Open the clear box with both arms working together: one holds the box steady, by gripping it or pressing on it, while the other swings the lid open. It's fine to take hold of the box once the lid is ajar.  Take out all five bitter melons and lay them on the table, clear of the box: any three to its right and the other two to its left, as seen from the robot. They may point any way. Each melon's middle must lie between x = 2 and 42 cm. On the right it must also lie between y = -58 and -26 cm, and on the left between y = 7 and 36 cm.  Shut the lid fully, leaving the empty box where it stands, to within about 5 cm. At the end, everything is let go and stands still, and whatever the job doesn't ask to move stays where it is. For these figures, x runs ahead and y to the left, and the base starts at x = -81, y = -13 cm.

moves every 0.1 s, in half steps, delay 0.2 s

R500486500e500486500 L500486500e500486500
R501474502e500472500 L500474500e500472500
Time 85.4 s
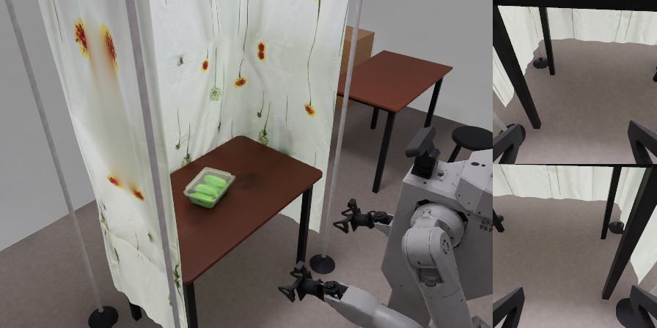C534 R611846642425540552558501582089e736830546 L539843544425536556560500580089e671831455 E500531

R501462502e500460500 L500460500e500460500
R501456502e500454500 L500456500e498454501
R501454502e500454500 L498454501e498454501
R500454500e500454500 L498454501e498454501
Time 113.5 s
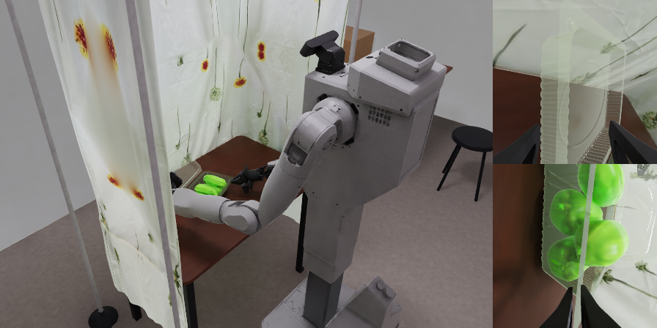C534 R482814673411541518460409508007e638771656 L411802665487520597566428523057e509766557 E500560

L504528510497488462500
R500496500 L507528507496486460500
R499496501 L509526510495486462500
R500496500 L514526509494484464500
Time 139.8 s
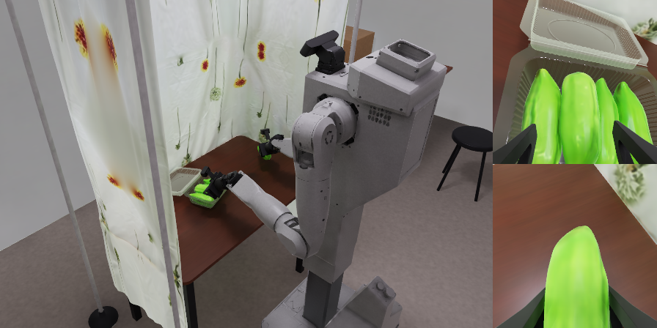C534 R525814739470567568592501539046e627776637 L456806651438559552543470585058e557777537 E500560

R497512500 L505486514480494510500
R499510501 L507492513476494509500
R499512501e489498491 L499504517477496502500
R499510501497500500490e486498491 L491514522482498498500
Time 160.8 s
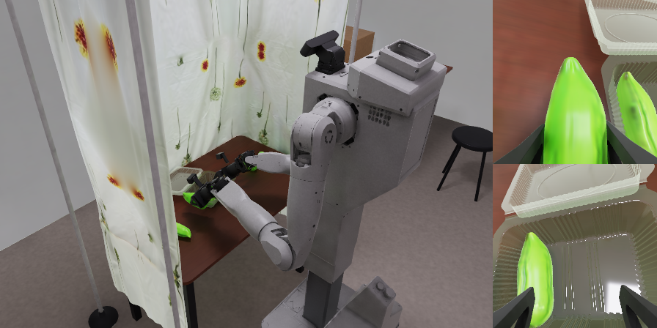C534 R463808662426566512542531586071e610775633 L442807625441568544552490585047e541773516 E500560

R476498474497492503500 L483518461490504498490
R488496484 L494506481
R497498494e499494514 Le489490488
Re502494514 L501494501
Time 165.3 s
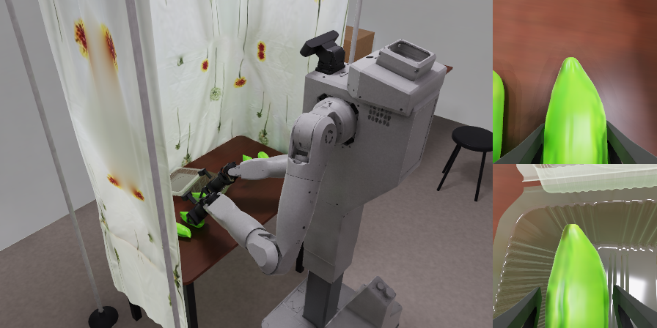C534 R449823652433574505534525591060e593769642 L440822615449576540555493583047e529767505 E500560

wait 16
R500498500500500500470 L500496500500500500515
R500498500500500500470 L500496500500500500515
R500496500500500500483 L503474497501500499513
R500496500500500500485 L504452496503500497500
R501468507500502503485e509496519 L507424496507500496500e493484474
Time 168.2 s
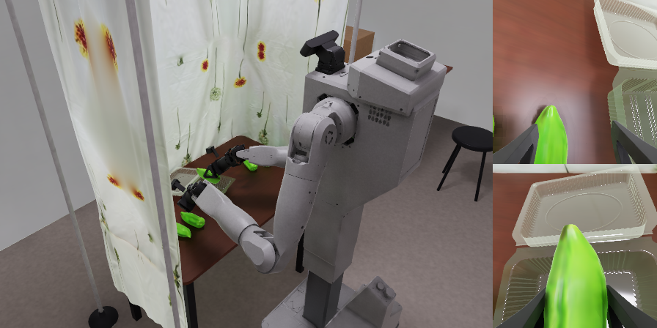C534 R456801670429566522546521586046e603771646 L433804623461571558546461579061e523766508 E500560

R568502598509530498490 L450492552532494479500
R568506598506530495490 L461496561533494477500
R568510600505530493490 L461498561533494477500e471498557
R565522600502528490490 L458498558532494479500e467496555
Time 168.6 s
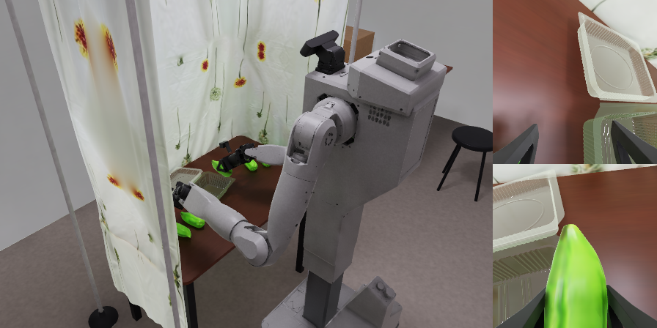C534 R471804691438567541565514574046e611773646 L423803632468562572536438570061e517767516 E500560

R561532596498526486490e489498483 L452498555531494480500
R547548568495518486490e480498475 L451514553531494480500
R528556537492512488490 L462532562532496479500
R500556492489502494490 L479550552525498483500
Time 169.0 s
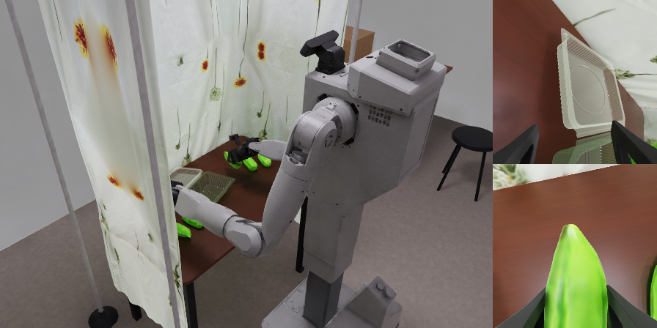C534 R485807714453569555580507560046e612773646 L414804642473549583523420555061e512767527 E500560

R493548490490500495490 L488552541516498488500
R495534494493498495490 L495538527509498492500
R494522500 L496526517506498495500
R493512498497500500490e486496488 L500506511e490492504
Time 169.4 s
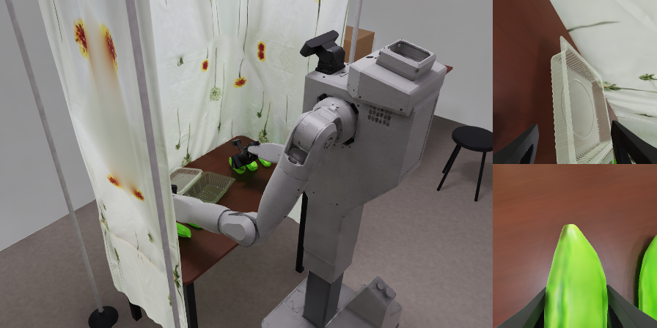C534 R488820716460575552582505557046e609773644 L409813651476538589512410542061e508766539 E500560

R493508495e486496485 L501498507e490492495
R493504490 L503496503
R496500493 L495494494
R499498496 L496494496
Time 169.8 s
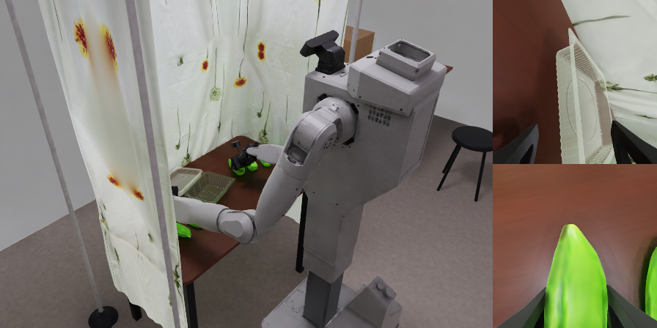C534 R487822717460576551582505556046e607773643 L410816654477537590510409540061e506766542 E500560

R497498497 L500494500
R497496497 L500496500
hold
hold
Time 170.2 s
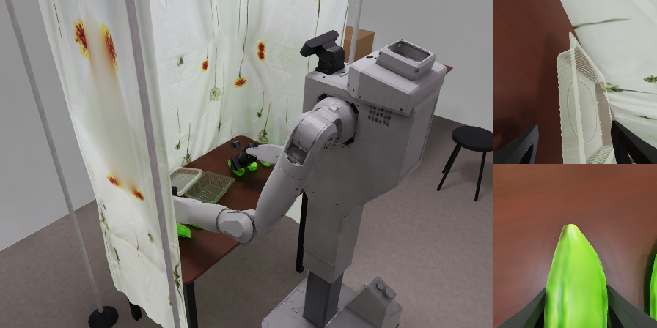C534 R487822716460576551582506557046e607773643 L409816653476537590511409540061e506766541 E500560

hold
hold
hold
L500496500
hold
L500496500
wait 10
L500496500
hold
R500496500497500500519
R500498500499500499519
R499498499500500500516
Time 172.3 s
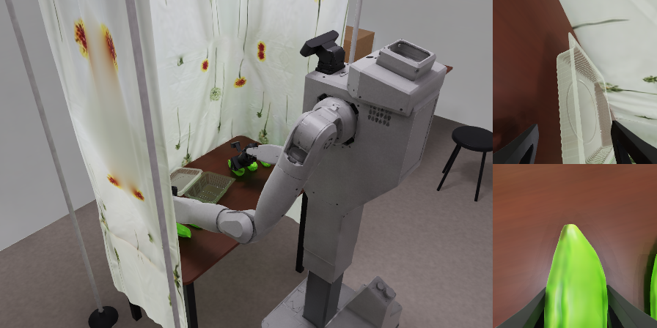C534 R487822716460576551582506557047e607773643 L409816653476537590511409540061e506766541 E500560

hold
hold
R501496501
R500496500
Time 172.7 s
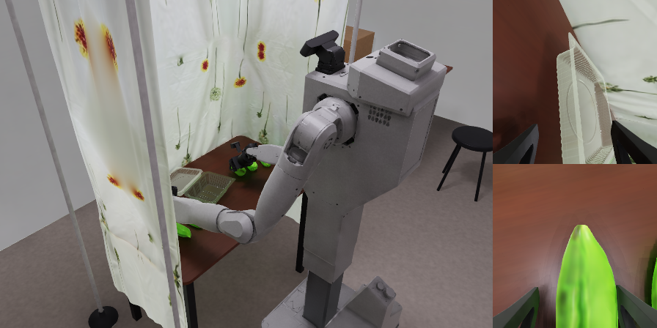C534 R487822716460576550582506557063e607773643 L409816653476537590511409540061e506766541 E500560

R506464500506500503500
R510432502511500509500
R497410476519488509500
R488414451522476504500
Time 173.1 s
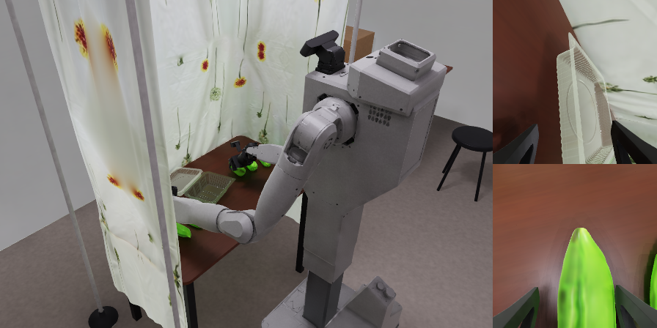C534 R486818715458575551582507557064e608773643 L409816653476537590511409540061e506766541 E500560

R461446416521460497500e528498512
R442474399517450492500e512492527
R434494390515446486500 L500496500
R431492395516446485500
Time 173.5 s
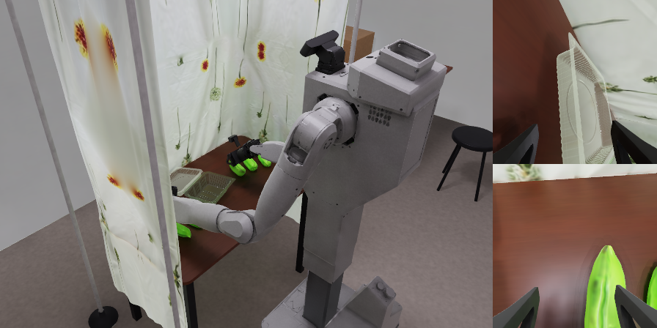C534 R481805704446566552569499573064e614774644 L409816653476537590511409540061e506766541 E500560

R457518456509470483500
R480552496499490479500
R497556511497502481500
R497540500495502488500
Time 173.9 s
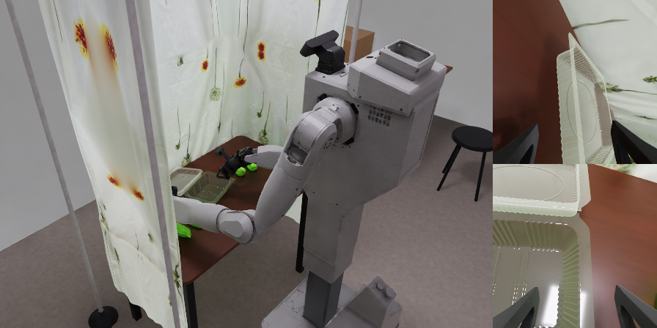C534 R470809684439570538543488590064e611772650 L409816653476537590511409540061e506766541 E500560

R496516493e491492511
R496502496e498492515
R497494503
R502492514
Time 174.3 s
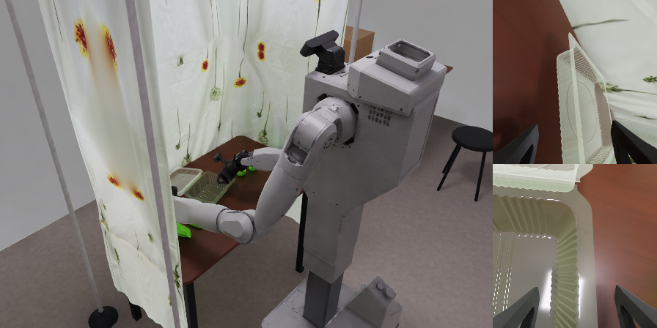C534 R469817683445576536542488590064e607771651 L409816653476537590511409540061e506766541 E500560

R502494511
R501496507 L501496501
R501494504
R500494503
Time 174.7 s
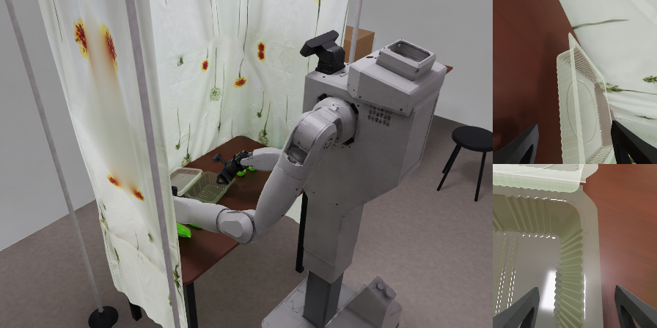C534 R469817683445576536542488590064e607771652 L409816653476537590511409540061e506766541 E500560

R501496501 L500496500
L500496500
hold
L500496500
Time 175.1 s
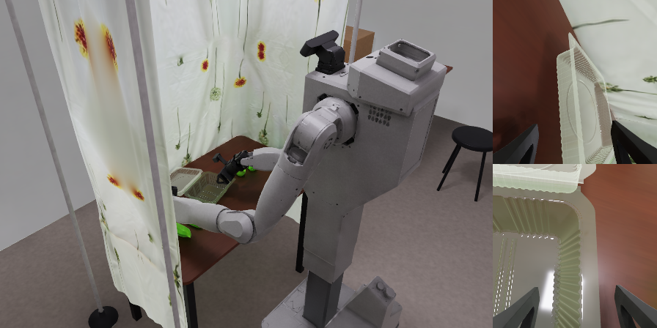C534 R469817684445576536542488590064e607771652 L409816653476537590511409540061e506766541 E500560

L500496500
L500496500
L500496500
L500496500
L500496500
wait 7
R499496501
R500496500500500500460 L501490513500502500500
R500496500500500500460 L503484527
R500496500500500500460 L505484541
R500496500500500500479e502490520 L509488549
R499498499500500500488e502488526 L508474541504506507500
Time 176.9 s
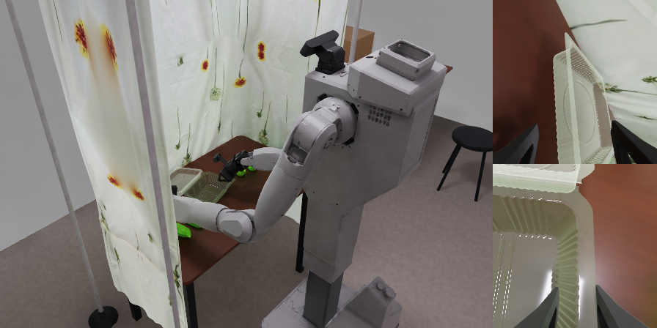C534 R469817684445575536543488590026e607771652 L409814655476536590511409540061e506765542 E500560

R500496506501498499488 L505458526507510513500
R503498503501500499489 L500444508509514522500
R502500496 L497438500509516530500
R502502493 L499446496507514534500
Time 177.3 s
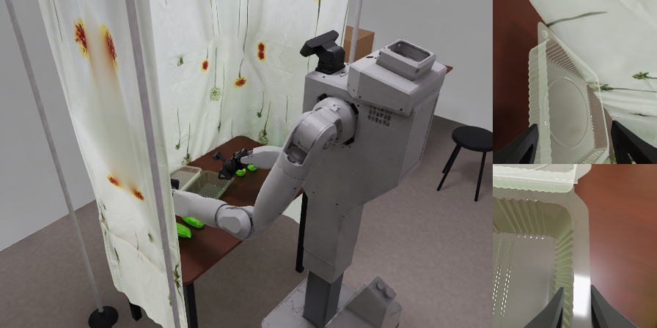C534 R469815686445575537543488589021e607770655 L410810661478532592519409537061e504765545 E500560

R503502494e503488524 L500454494507514534500
R502500496e503486530 L507462493506514533500
L510466493504512534500
R504502504 L514462495503512535500
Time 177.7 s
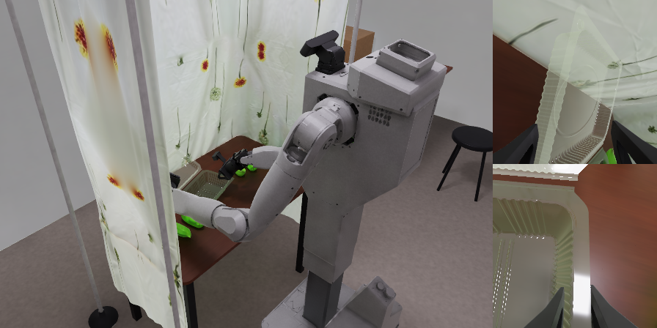C534 R468815685445574538544487589021e607769657 L411800661482523596543414529061e501763539 E500560

L516464494500512535500
Re502488523 L517464492500512535500
Re503486527 L519468491500512535500
L522470491499512534500
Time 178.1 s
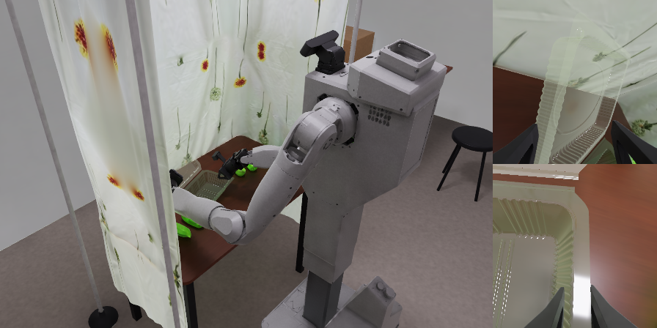C534 R468815685445574537543488589021e607768659 L414794660485517597565428523061e498761533 E500560

L523472490499512534500
L526470490498510537500
L529472487497508538500
Re502486523 L532474484496508537500
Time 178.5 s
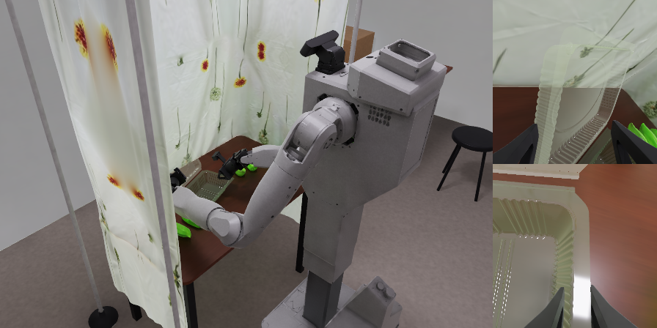C534 R468815685444574537543488589021e607767662 L418789658488515598582446518061e496758526 E500560

Re502486526 L535478482494508535500
R501496501 L529482484493506528500
L523486490495504521500e507494475
L513492496498502510500e507498490
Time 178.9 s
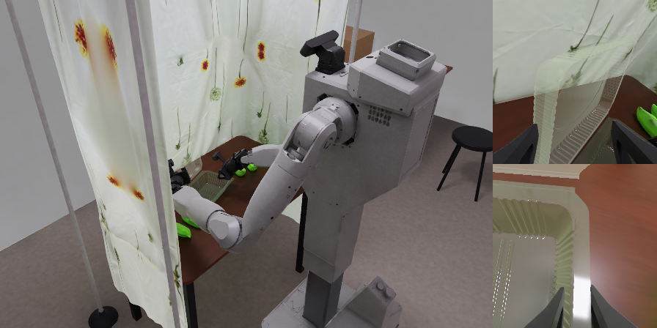C534 R468815685445575537543488589021e607766664 L424785656489515598594469515061e496756519 E500560

L504494499
hold
hold
hold
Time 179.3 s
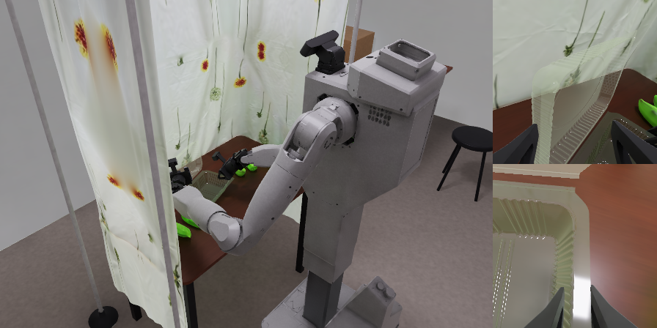C534 R468815685445575537543488589021e607766664 L425784654490516598596476514061e496756516 E500560

hold
R501498501500500500540
R500498500500500500540
R496492501498500504540
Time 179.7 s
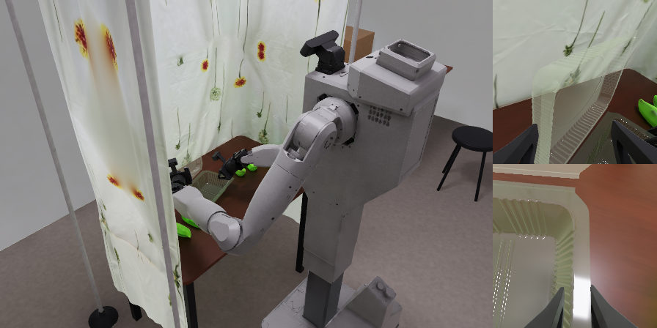C534 R469816685445575537543487589025e607766665 L425784654490516598596476514061e496756516 E500560

R487480504500500506520
R489482502498500504508
R493488501
R496490498
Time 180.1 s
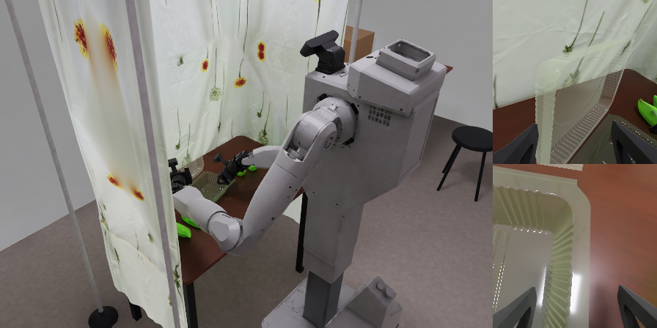C534 R470818685446576537543486589069e608766664 L426784654490516598596476514061e496756516 E500560

R497492500
R497464500 L510498496497500508500
R499438501 L520500492495502515500
R535424497504498507500 L537498485492506527500
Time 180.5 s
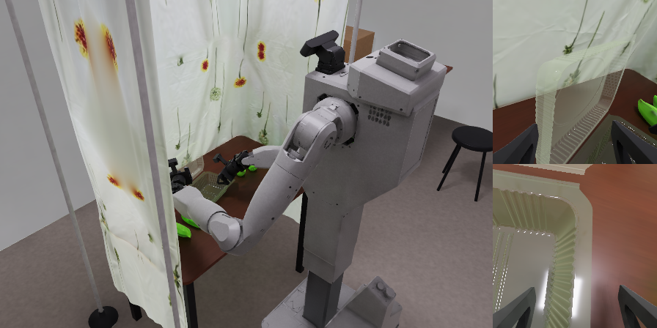C534 R470817684446576537542487590069e608766665 L426784655489516598596477514061e496756515 E500560

R574430495507498513500 L539496475489508535500
R614458493509498513500 L541494471488508541500
R631486491509498510500 L538496470488508541500
R616492491507498510500 L538502473489508538500
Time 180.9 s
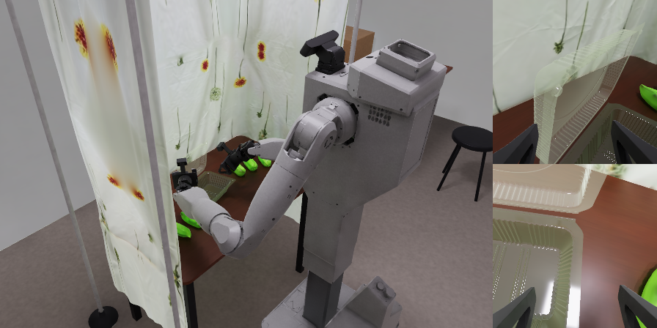C534 R475799683439569538542488590069e617766667 L433784653489519598599497511061e497754509 E500560

R595486491507498510500 L535506476487508539500
R565488494505498506500 L525504480487506539500
R541488495503498506500 L522502483487504539500
R519494497 L518500484487504539500
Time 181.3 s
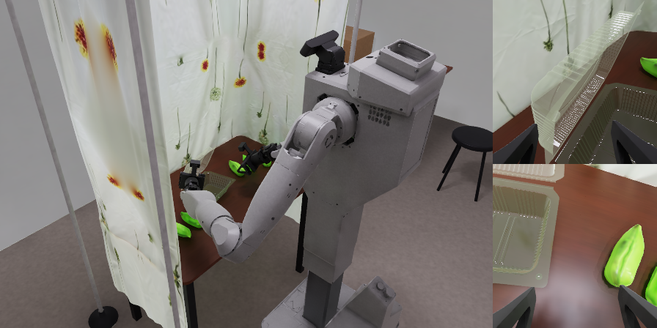C534 R496798682434563541543487589069e639765670 L441785648488523597597525506061e496750501 E500560

R510498499e510500488 L520500484486504538500
R504500499e504504483 L520502484486504538500e501482477
R504502496 L522502483486504538500e502484476
R500502492 L528514480486504538500
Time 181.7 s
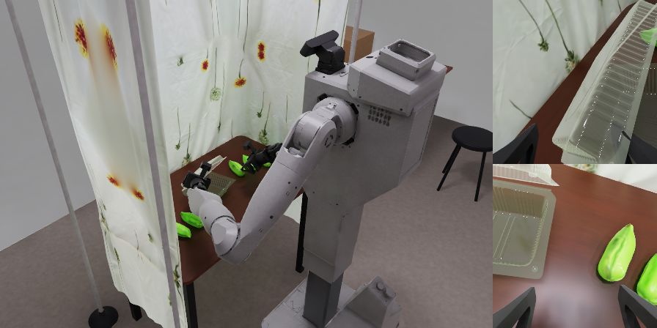C534 R499796683432560542543486589069e644764670 L445786646484528595587550500061e495747497 E500560

R500500494 L533520477486506538500
L532528476486506538500
L531530477486504538500
L526532478486504538500
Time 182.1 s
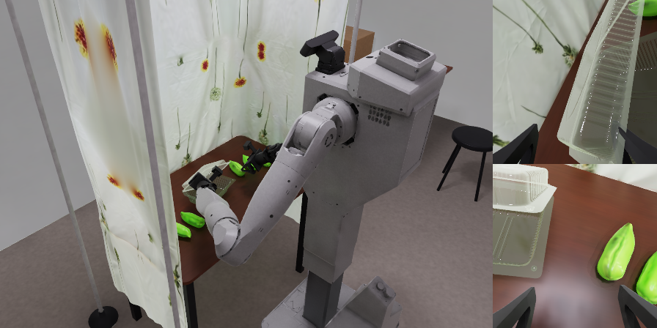C534 R500797683432561542543487589069e645765669 L452790643480531593570571492061e496745493 E500560

L526532478484506536500
L518532478486506538500
L514528479487506539500
R500496500 L499526457487504533500
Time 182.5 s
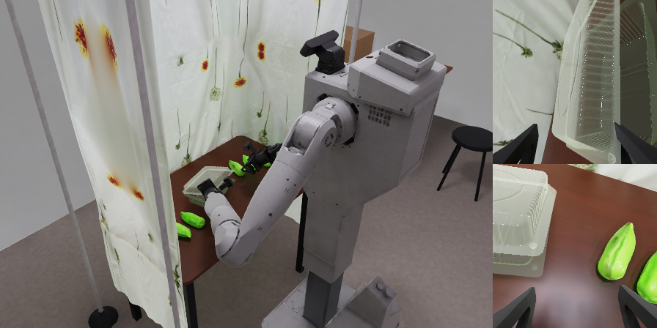C534 R500797683432561541543487589069e645765669 L458797640475534591548586482061e497743490 E500560

R500496500e500502489 L487526433489502526500
Re500502489 L492506418492496515500
L511490417495494507500
L532462438499486501500
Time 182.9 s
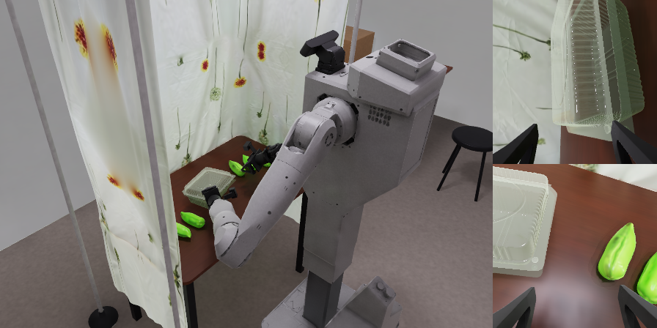C534 R500797682432561541542486590070e645765668 L460802631470534589530592475061e497740485 E500560

R500494503 L537448452497478500500
R501494501 L532450470499480501500
R500496500 L526464481499488501500e517486477
L509484489499494501500e512494489
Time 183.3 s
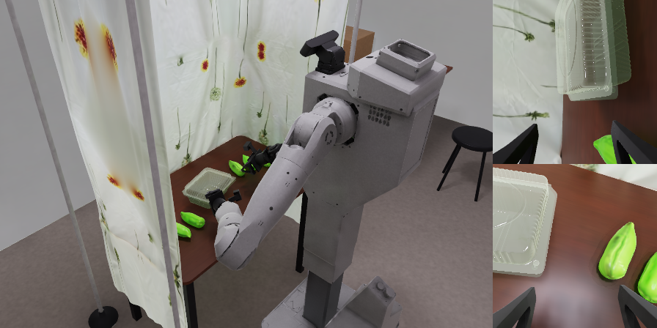C534 R500797682432561541543487589070e645765668 L464796620459534585531592478061e498732476 E500560

L500492494
hold
L496494498
L496494498
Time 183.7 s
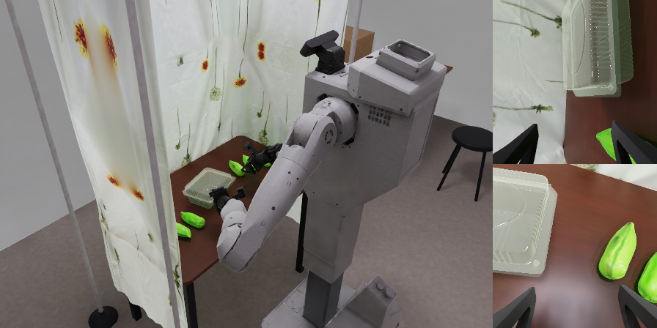C534 R500797682432561541543487590070e645765668 L467793619456534583532592479061e500731474 E500560

L497496500
L497496500
L499496499
L499496499
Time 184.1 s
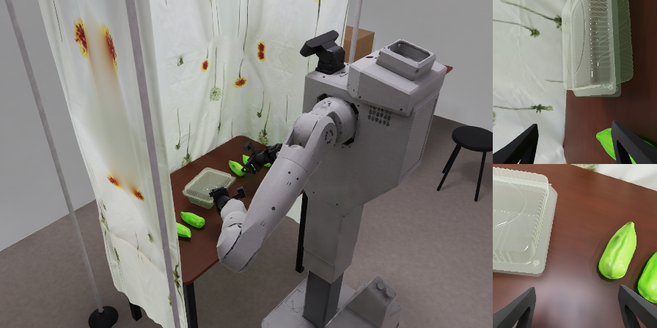C534 R500797682432561541543487590070e645765667 L467793619456534583532592479061e500731474 E500560

hold
L500496500
L500496500
hold
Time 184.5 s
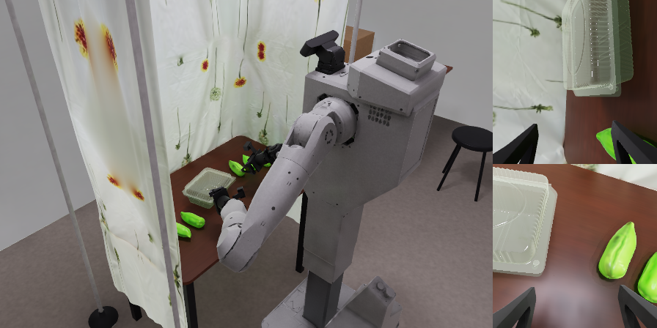C534 R500797682432561541542487590070e645765667 L467793619456534583532592479061e500731474 E500560

L500496500
hold
L500496500
hold
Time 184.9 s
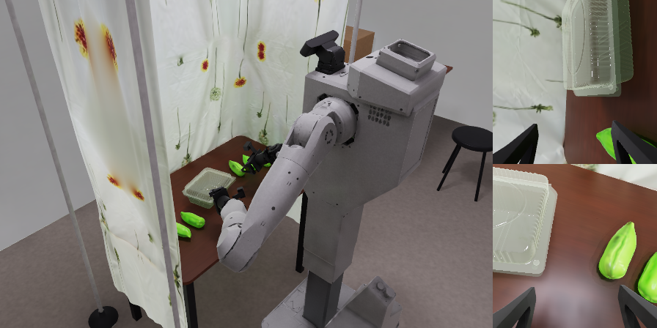C534 R500797682432561541542487590070e645765667 L467793619456534583532592479061e500731474 E500560

hold
L499496501
L500496500
hold
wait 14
done
